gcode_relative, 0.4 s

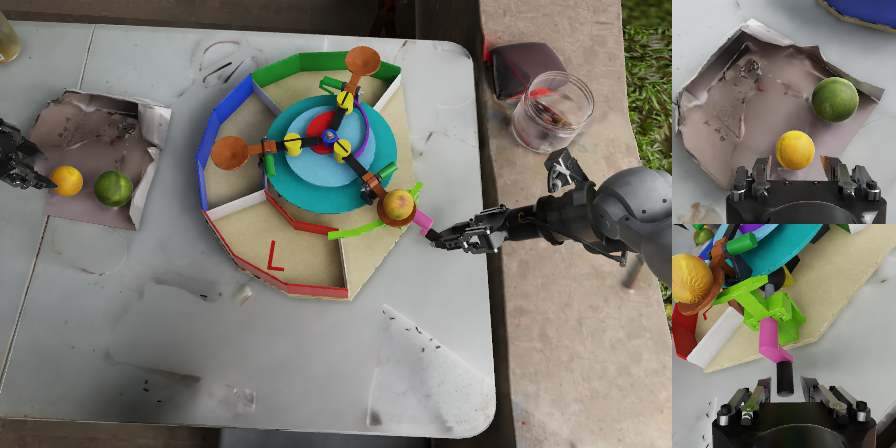R 444 -183 30, 4 75 -66, 72 -49 -50, 32. L 521 456 71, 13 -22 -97, -86 -50 0, 56. Camera 122 -27 896, 37 1 -93, 4 -100 0

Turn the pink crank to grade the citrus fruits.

T1 G91 G1 X0.4 Y-0.6 Z-0.5 A0.0 B0.0 C0.0 S0.0
T2 G91 G1 X0.0 Y0.0 Z0.0 A0.0 B0.0 C0.0 S56.1
